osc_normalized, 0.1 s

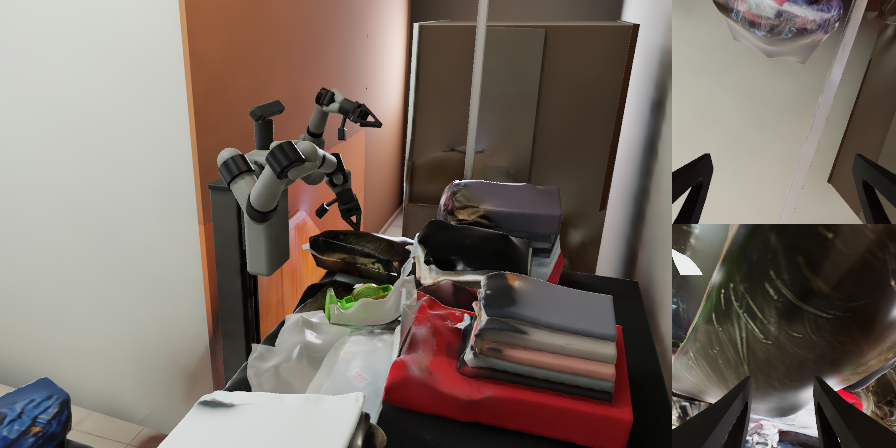R 271 73 164, 31 14 -94, -40 91 1, 38. L 282 252 471, 92 2 -39, -14 95 -29, 89. Camera 832 -1653 832, -32 88 -34, 94 34 0

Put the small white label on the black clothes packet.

[0.008, -0.084, 0.014, 0.000, 0.000, 0.000, -0.07, 0.000, 0.000, 0.000, 0.000, 0.000, 0.000, -0.99]
